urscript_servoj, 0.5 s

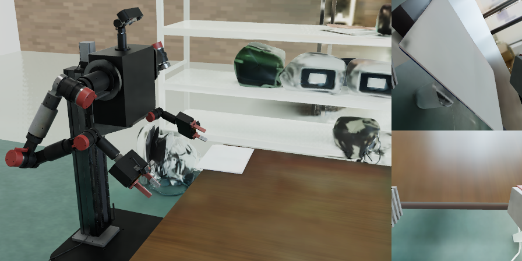R joints 66 -70 -71 -136 28 64 1, 310 -389 101, 78 3 -63, 3 -100 -1, 70. L joints -23 -93 106 -130 22 -11 -63, 263 319 55, 94 -21 -25, 10 -55 83, 70. Camera 948 -1675 849, -32 88 -34, 94 34 0
servoj([1.1559, -1.2221, -1.2406, -2.3790, 0.4906, 1.1229, 0.0201]) # right
rq_move(0) # right
servoj([-0.3977, -1.6216, 1.8586, -2.2637, 0.3840, -0.1878, -1.0998]) # left
rq_move(0) # left

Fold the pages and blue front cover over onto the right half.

servoj([1.1612, -1.2276, -1.2467, -2.3789, 0.4842, 1.1293, 0.0207]) # right
servoj([-0.5811, -1.9119, 1.8280, -1.8220, 0.1370, -0.6417, -1.1263]) # left
rq_move(138) # left
